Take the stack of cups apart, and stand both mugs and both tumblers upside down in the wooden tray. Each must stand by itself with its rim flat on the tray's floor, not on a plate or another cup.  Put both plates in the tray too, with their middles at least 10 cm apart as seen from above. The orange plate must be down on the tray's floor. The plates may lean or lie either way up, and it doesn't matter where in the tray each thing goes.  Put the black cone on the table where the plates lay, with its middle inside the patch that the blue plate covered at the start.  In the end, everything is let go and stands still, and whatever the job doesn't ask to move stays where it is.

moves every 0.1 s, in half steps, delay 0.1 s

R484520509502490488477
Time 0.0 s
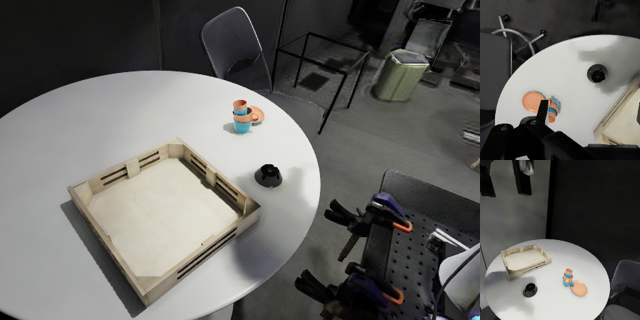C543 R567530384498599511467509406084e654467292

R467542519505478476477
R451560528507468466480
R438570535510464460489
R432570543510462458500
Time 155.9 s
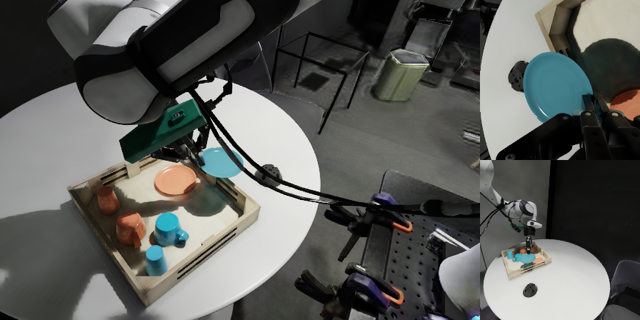C543 R491607359545589510414546478005e561494314

R472532457502524494495
R477556467502524492495
R481576469502524492495
R485584481502520492495
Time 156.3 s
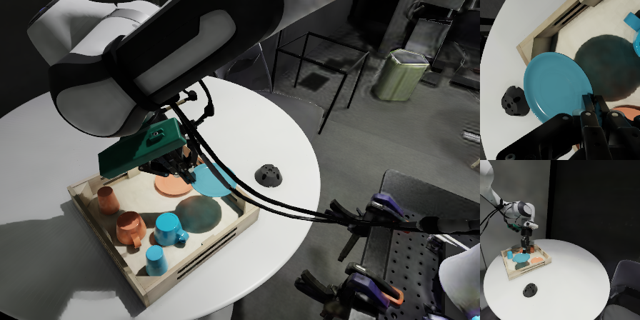C543 R488611351546589505412546488005e559498312

R486580491502514492495
R484570501502510496495
R482558507500508498495
R482548507500508500495
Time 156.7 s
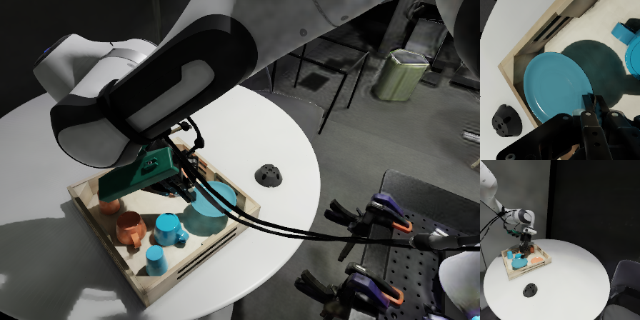C543 R489621348549587503413549493005e555504312

R482540509500508500495
R482536509500508500495
R482528507
R482528507
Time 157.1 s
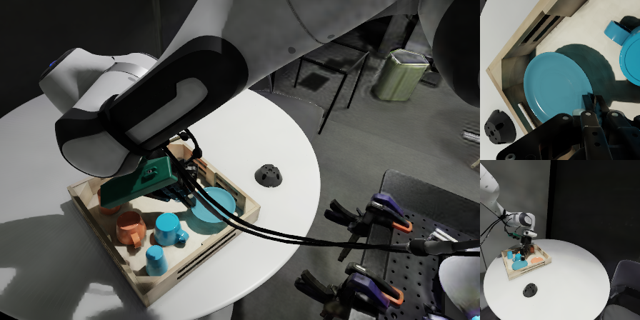C543 R489626349549587502413549495005e553507313

R482530505
R484532505
R484532505
R484526507
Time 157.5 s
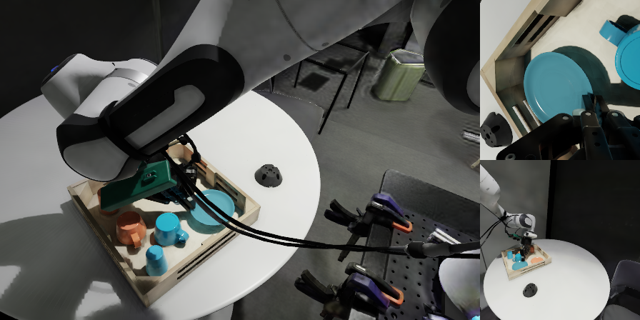C543 R488628349549587502413549495005e553509313

R484522507
R484516507
R484514505
R486514505
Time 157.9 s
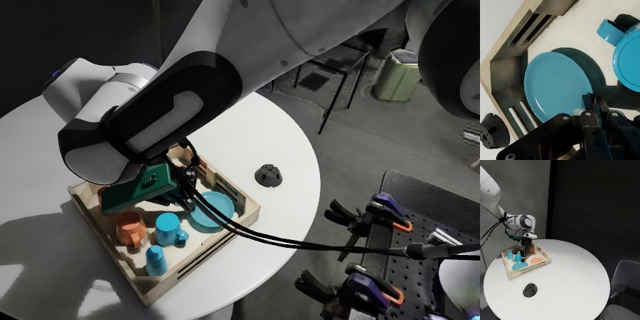C543 R488629349550587502413550495005e552510313

R486514505
R488514505
R490510506
R494504502
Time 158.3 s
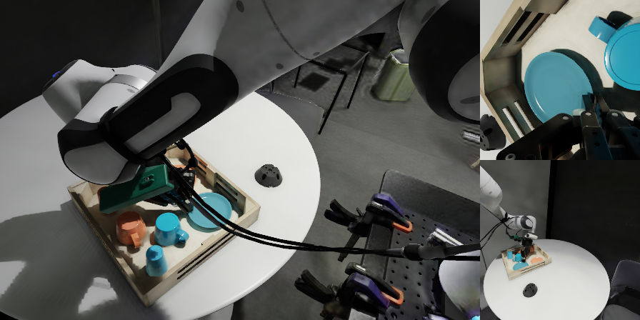C543 R487631349549587501413549496005e552512314

hold
hold
R504498496
R504498496
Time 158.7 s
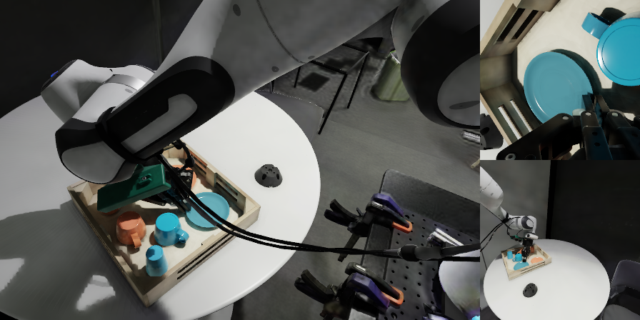C543 R486631350549587501413549497005e551513315

R504498496
R504498496
R504498498
R504498498
R504498500
hold
R504498500500500500514
R502498500500500500511
R502498500500500500510
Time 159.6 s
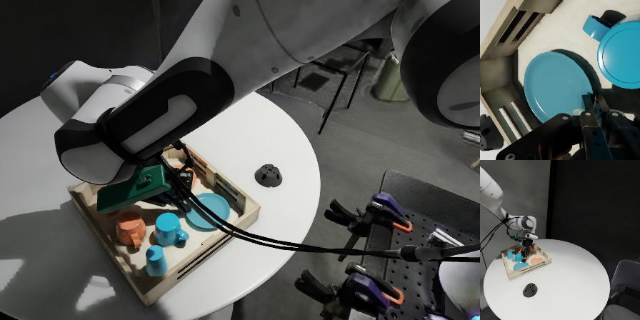C543 R486631349549587501413549496009e551513315

hold
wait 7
R490476500
R476452501
R486412507500500504540
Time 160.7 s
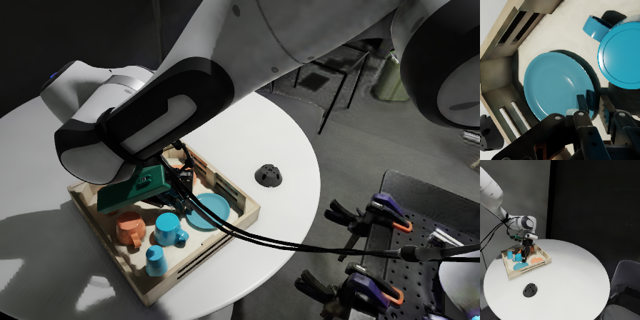C543 R486631349549587501413549496016e551512315

R499380516502500508540
R531388529501498514540
R562410539499498516540
R586436544499496520540
